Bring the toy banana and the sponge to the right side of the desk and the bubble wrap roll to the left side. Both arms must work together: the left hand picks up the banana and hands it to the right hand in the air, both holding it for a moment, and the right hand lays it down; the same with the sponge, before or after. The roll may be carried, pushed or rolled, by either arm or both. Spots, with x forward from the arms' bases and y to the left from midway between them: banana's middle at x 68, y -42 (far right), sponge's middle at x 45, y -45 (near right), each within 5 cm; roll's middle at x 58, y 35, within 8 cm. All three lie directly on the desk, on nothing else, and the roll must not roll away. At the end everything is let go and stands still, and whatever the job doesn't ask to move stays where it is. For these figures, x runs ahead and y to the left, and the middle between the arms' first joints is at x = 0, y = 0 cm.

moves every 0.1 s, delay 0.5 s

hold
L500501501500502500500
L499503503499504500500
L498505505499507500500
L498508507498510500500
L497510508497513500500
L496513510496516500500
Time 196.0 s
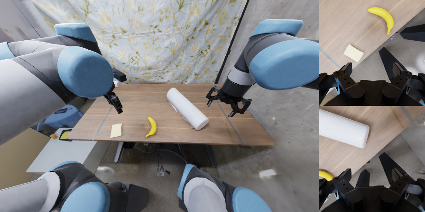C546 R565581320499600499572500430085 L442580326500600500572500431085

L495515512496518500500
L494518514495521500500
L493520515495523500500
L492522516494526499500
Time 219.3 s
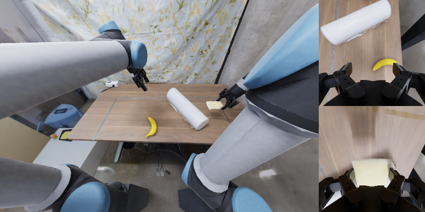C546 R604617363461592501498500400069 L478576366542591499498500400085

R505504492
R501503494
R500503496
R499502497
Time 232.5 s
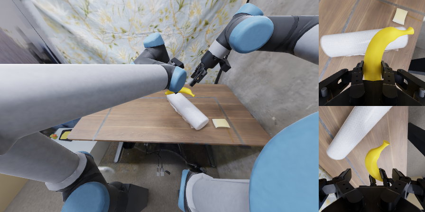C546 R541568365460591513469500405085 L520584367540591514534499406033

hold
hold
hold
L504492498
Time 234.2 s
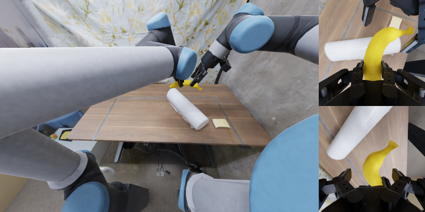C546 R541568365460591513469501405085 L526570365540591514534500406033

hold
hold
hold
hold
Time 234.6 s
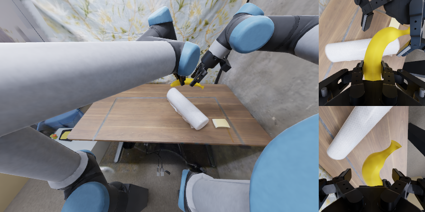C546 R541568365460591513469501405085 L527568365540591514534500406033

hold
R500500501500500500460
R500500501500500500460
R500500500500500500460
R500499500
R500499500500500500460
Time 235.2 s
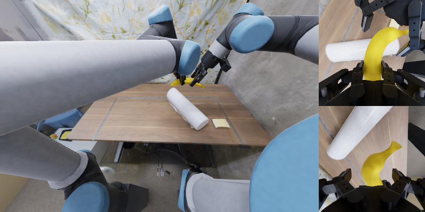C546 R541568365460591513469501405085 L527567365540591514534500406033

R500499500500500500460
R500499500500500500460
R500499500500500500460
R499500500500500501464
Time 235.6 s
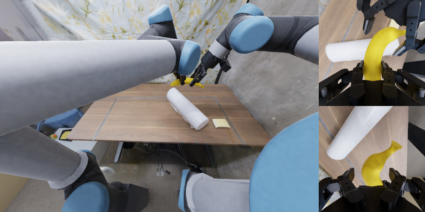C546 R541569365460591513469500405066 L527567365540591514534500406033

R499500500499500501466
R499500500499500501466
R499500499500500500467
hold
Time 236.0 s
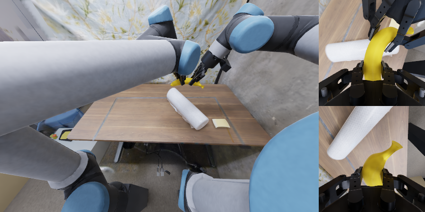C546 R541568365460591513469501405035 L527567365540591514534500406033

hold
hold
hold
hold
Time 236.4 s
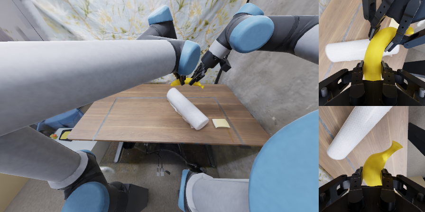C546 R541568366460591513469500405033 L527567365540591514534500406033

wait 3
L500500500500500500540
L500500500500500500540
L496491499500500500540
L492482497500500500540
L479464494500501501540
L467448492500501501534
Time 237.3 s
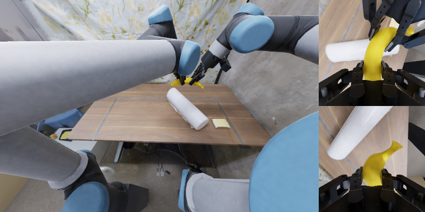C546 R541568366460591513469501405033 L527567365540591514534500406033

L451442491500503502519
L439440490499505502512
L430442490499506503511
L444456492499505502500
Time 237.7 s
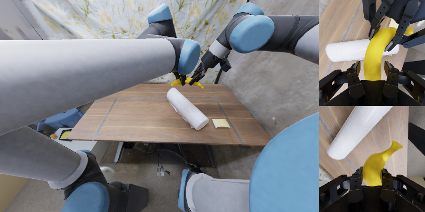C546 R541568365460591514469501405033 L526566364540591514534500406059

L441457492499506502500
L438457492499506502500
L432453491499507502500
L426450491499508503500
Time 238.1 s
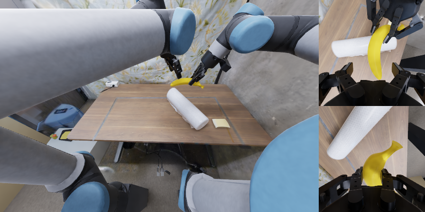C546 R541568365460591513469501405033 L516554363539591513532500405083

L442460492500506502500
L440459492500506502500
L438458492500506502500
L432454491500507503500
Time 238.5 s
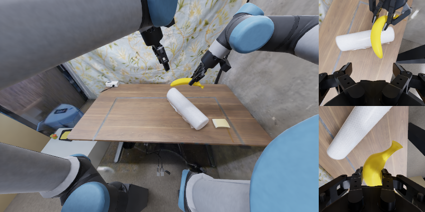C546 R541568365460591513469501405033 L502543361538592510527500404085

L426450490499507503500
L423449490499508503500
L441461492499506503500
L440461492499506503500
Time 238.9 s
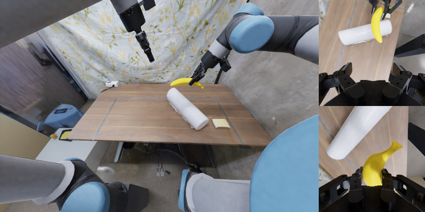C546 R541568365460591513469500405033 L486533359536593508521500402085

L438460492499506503500
L438460493499506503500
L438460493500506503500
L454470495500505502500
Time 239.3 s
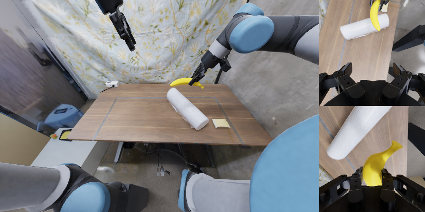C546 R541568365460591513469500405033 L469522357534594505515500401085

L469480496500503501500
L482489498
L491495499
L495498500
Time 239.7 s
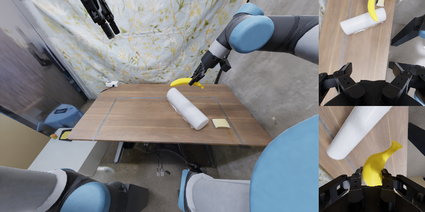C546 R541568365460591513469500405033 L456513356532595504511500401085

L498499500
hold
hold
hold
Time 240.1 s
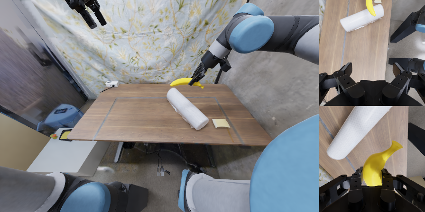C546 R541568365460591513469500405033 L446506354531595503507500400085

hold
hold
R506504507
R520515524500502500490
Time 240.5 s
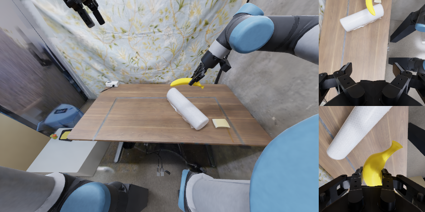C546 R541568365460591513469500405033 L445506354531595502507500400085

R543534548500504500490
R571557573500507500490
R564551564500506500490
R585572577500508500490
R566556557500506500490
R589580567500507500490
R570563550500506500490
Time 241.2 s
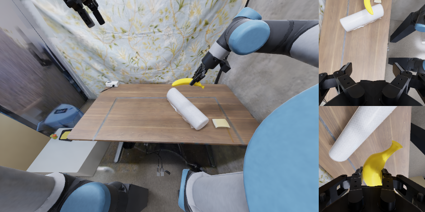C546 R545572370460591513468500405033 L445506354531595502507500400085

R593589557501508500490
R572570542501506500490
R592594545501508500490
R570573532500506500490
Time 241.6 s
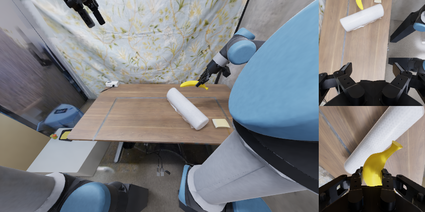C546 R563587387461591515463500407033 L445506354531595502507500400085

R585592532500507500490
R590602527500507500490
R573583520500506500490
R569582515501506500490
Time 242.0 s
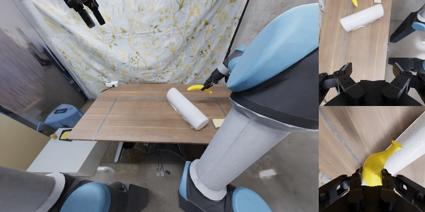C546 R582605400462591518457500409033 L445506354531595502507500400085

R553565509501505500490
R537546505501503500490
R523529503
R513515502
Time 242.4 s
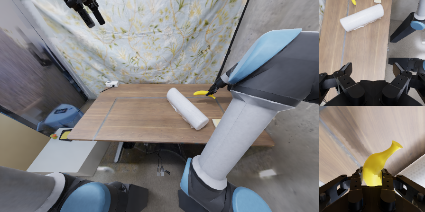C546 R601627408462591520452499412033 L445506354531595502507500400085

R507507502
R504503501
R502501501
hold
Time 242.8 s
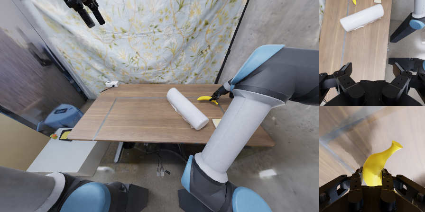C546 R615643410463591521449500414033 L445506354531595502507500400085

hold
hold
hold
hold
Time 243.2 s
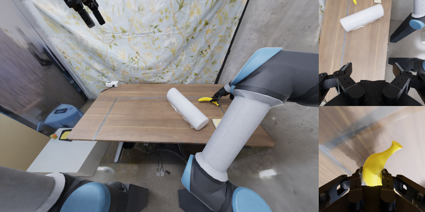C546 R617646411463590522449500414033 L445506354531595502507500400085

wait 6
R499501500
R499503500
R499505500
R499506500
R499507500
R499509500
R499509499
R499509499
R498509499
R498510499
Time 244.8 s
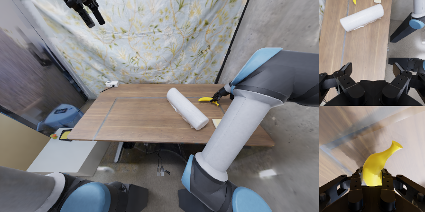C546 R618646411464590522448500414033 L445506354531595502507500400085

R498510499
R498510499
R499510499
R499510499
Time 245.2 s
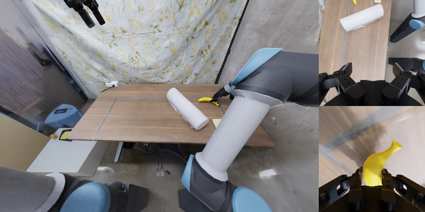C546 R618647411464590523448501414033 L445506354531595502507500400085

R499510499
R498510499
R498510499
R498509499
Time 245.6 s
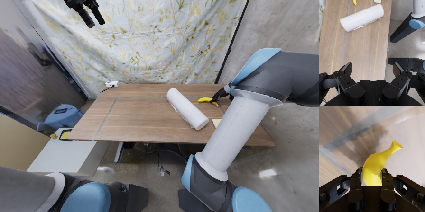C546 R618648411464590523448501414033 L445506354531595502507500400085

R498508499
R498507499
R499506498
R499505499
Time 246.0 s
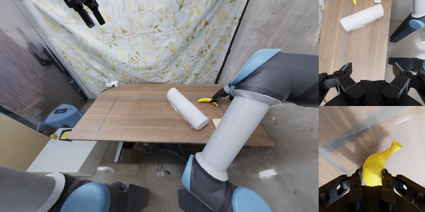C546 R618649411464590523448501414033 L445506354531595502507500400085

R499504499
R499502499
hold
hold
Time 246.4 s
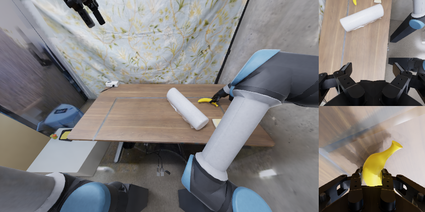C546 R618650411464590522448501414033 L445506354531595502507500400085

hold
hold
hold
R501499501500500499540
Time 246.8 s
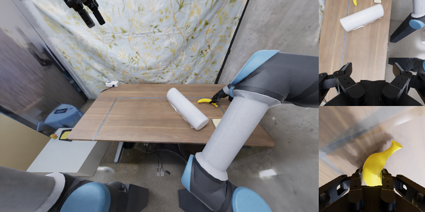C546 R617651411463590522448500414033 L445506354531595502507500400085

R501498501500500499540
R501498501500500500540
R501498501500500500540
R503492499500500500540
R505486498500500500532
R508475496500500500518
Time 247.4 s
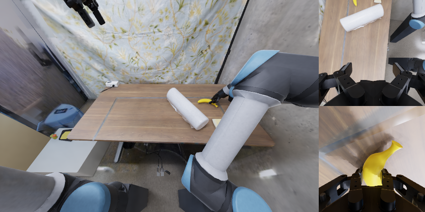C546 R617651411463590522449500414033 L445506354531595502507500400085

R511465494500500500512
R512459495500501500507
R511456495
R508465497
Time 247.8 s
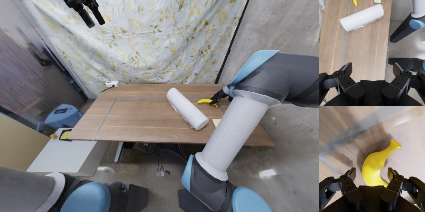C546 R617651411464591521449500414070 L445506354531595502507500400085

R506475498
R505485499
R504491499
R504495499
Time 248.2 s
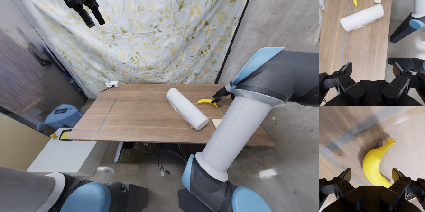C546 R619644410463591521449499414085 L445506354531595502507500400085

R503497499
R503498500
R501500500
hold
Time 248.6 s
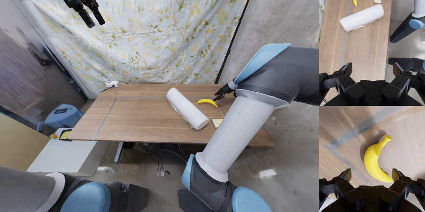C546 R620638409463591521448499414085 L445506354531595502507500400085

hold
hold
R495502500500497500500
R483504501500491499500
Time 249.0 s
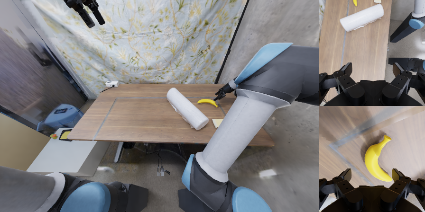C546 R620637409464591522448500415085 L445506354531595502507500400085

R465506500500482498500
R443509499499471498500
R423512497499461498500
R408513493499452498500
R398514488499446499500
R395514484499444500500
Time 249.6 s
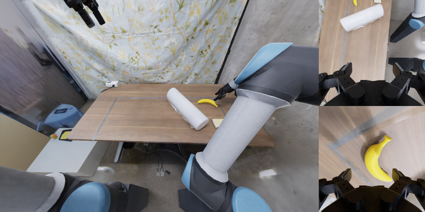C546 R620637409463591521450500413085 L445506354531595502507500400085

R398513480499444501500
R407511478499448502500
R421509479498455503500
R440507482498466503500
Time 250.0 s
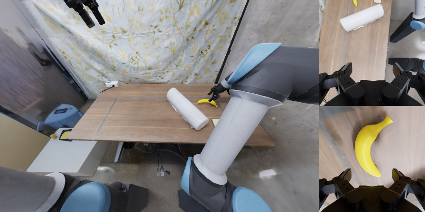C546 R604638408461592510477501403085 L445506354531595502507500400085

R460506487499478502500
R475505492499487502500
R486504495499493501500
R492504497499496501500
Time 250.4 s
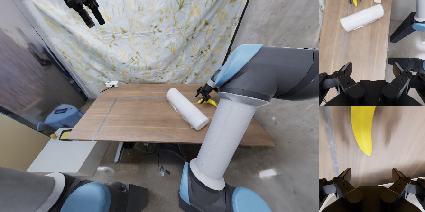C546 R580641404461592491522500403085 L445506354531595502507500400085

R495504498
R496504499
R497503499
R498503499
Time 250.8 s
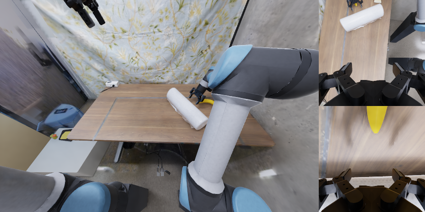C546 R569641401462591482543501410085 L445506354531595502507500400085

hold
hold
hold
hold
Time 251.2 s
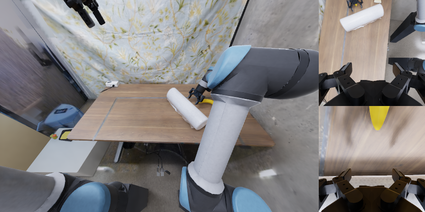C546 R568642401462591481545500411085 L445506354531595502507500400085

hold
R495499498500502500500
R490499495
R484499493500503500500
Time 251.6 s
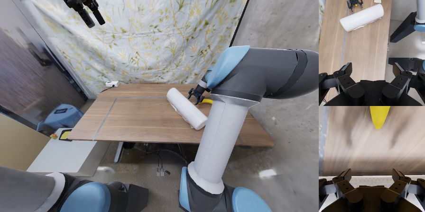C546 R567643401462590480546500411085 L445506354531595502507500400085

R480498491500503500500
R478498490501504500500
R477498489501504500500
R477498489501504500500
R480497490501503500500
R479497491500504500500
R479497492500506500500
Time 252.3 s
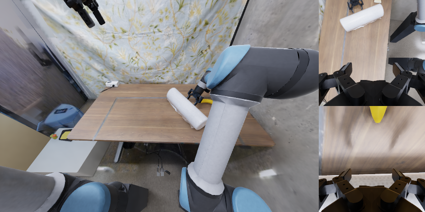C546 R565643399462590481544500410085 L445506354531595502507500400085

R478497492500507500500
R477497492500508500500
R476497491501508500500
R475497491501508500500
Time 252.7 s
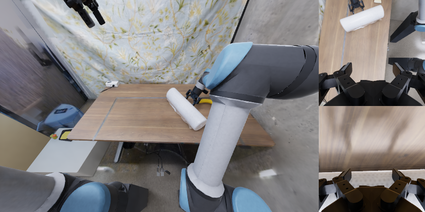C546 R560643397461590482541500409085 L445506354531595502507500400085

R475497491501508500500
R478497492501507500500
R478497493500508500500
R478497494500508500500
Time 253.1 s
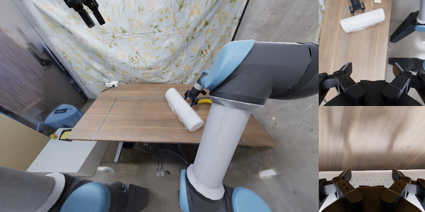C546 R555643395461590484537499407085 L445506354531595502507500400085

R477497494500508500500
R476498495500508500500
R475498495501508500500
R475498495501508500500
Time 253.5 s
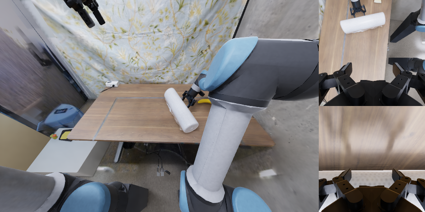C546 R549643393460591487530500405085 L445506354531595502507500400085

R475497494501509500500
R478497495501508500500
R478497495500507500500
R477497496500506500500
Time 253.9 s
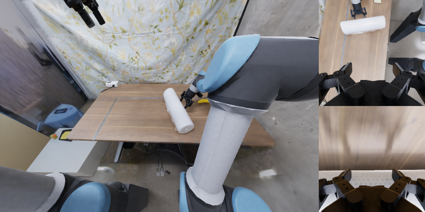C546 R544643392459591489525499403085 L445506354531595502507500400085

R476497496500506500500
R475497497501506500500
R475497497501506500500
R474498497501507500500
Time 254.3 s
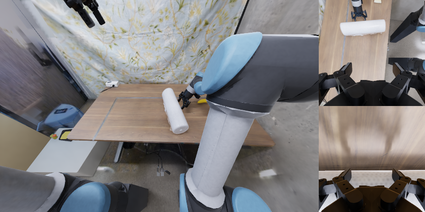C546 R538643390458591492517500401085 L445506354531595502507500400085

R474498497501507500500
R477498497500506501500
R477497497500505501500
R477497498500504501500
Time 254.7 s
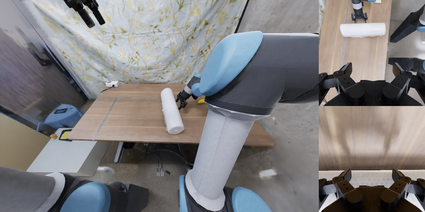C546 R533643390458591494512499401085 L445506354531595502507500400085

R476497498500503500500
R475497498501503500500
R475497498
R475498498501503500500
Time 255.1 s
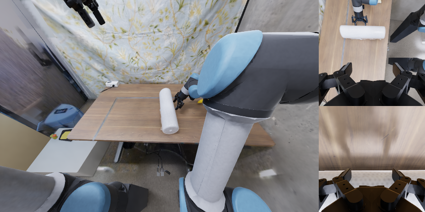C546 R527643389458591497506500400085 L445506354531595502507500400085

R474498499
R478498499
R477498499500502500500
R477499499
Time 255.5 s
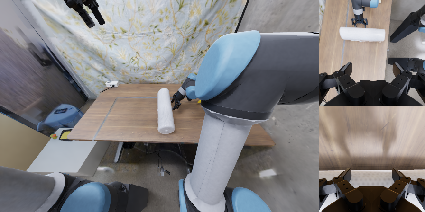C546 R522643389458591498504499400085 L445506354531595502507500400085

R476499499500502500500
R475499500
R475499500
R475499501500502501500
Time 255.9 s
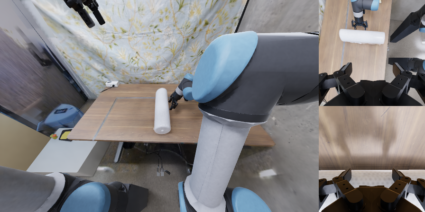C546 R516643389458591499501500400085 L445506354531595502507500400085

R475499501
R477499501
R477499501
R477499501
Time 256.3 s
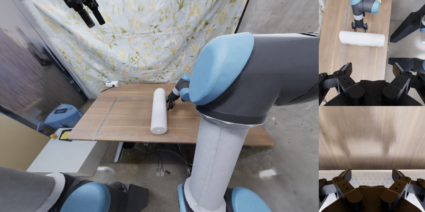C546 R510643388458591500500500400085 L445506354531595502507500400085

R476499501
R475499502501501500500
R475499502
R474499502
